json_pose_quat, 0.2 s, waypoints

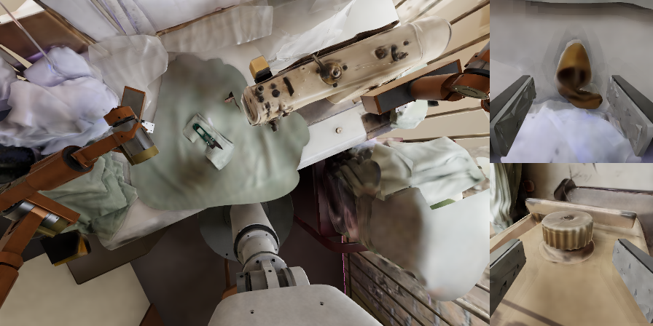R 431 -362 153, 28 -26 -92, -32 88 -35, 53. L 391 356 49, 11 34 -93, -96 29 -1, 44. Camera 276 73 680, -4 -7 -100, -6 -100 8
{"right": {"position": [0.431, -0.362, 0.153], "rotation": [0.113, -0.187, 0.963, -0.159], "gripper": 0.053}, "left": {"position": [0.391, 0.356, 0.049], "rotation": [0.149, -0.585, 0.790, 0.103], "gripper": 0.044}}

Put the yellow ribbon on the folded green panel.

{"right": {"rotation": [0.112, -0.185, 0.963, -0.161], "gripper": 0.052}, "left": {"position": [0.391, 0.363, 0.030], "rotation": [0.149, -0.585, 0.791, 0.103]}}
